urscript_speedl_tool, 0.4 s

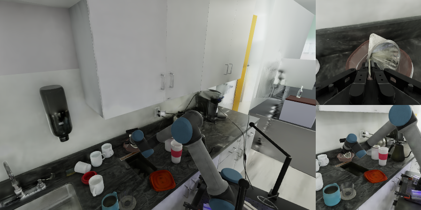R -223 768 1084, -31 67 67, 90 -1 43, 4. Camera 852, 0 37 93, 100 0 0

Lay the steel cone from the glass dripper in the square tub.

speedl(in_tool([0.000, 0.000, -0.002, 0.00, 0.00, -0.01]), a=5)
rq_move(188)
